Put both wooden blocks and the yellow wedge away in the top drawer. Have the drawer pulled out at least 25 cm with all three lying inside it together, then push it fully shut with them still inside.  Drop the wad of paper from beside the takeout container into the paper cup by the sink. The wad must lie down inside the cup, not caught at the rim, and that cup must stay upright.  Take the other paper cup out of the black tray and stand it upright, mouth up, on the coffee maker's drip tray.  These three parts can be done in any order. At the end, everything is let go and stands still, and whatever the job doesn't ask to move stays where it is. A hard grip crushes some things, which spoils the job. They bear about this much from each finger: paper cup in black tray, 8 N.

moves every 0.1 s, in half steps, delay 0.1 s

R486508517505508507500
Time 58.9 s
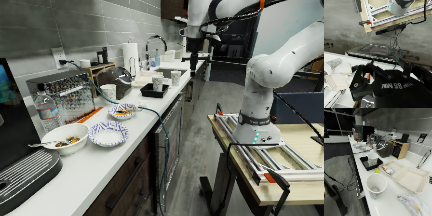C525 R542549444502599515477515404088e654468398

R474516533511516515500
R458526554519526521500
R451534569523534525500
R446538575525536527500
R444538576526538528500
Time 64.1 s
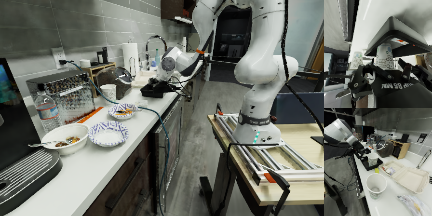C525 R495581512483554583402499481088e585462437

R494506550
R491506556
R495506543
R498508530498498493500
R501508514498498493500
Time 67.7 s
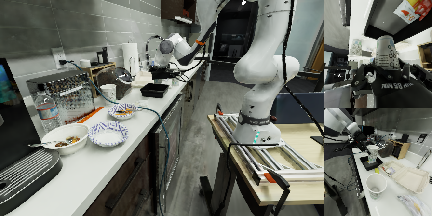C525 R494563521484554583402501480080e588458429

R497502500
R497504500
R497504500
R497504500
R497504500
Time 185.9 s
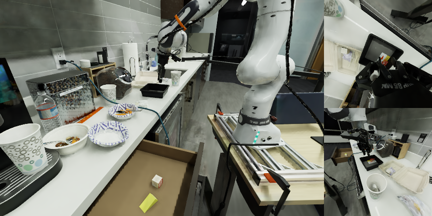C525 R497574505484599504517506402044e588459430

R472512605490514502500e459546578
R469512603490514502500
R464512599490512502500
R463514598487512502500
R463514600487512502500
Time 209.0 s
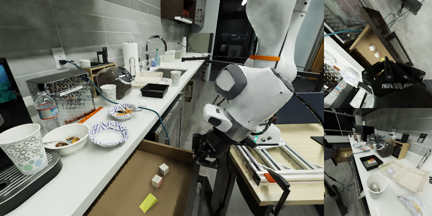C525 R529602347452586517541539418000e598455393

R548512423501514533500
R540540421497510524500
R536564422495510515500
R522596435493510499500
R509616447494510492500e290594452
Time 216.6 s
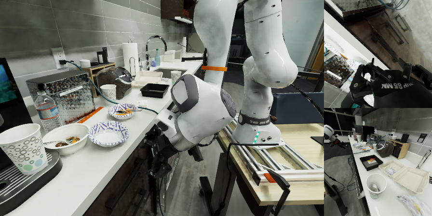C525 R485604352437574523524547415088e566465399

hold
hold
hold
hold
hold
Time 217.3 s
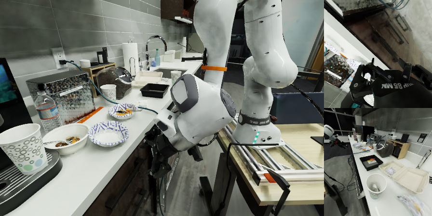C525 R485603352437574523525547415088e566465399

done
